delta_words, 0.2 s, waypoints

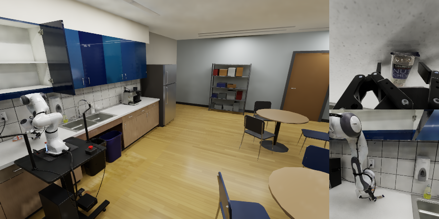R -1678 959 1845, -15 87 47, -95 0 -30, 70. Camera 970, 0 29 96, 100 0 0

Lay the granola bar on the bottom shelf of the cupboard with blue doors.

R up 2 away 1 tipaway 0 close 1
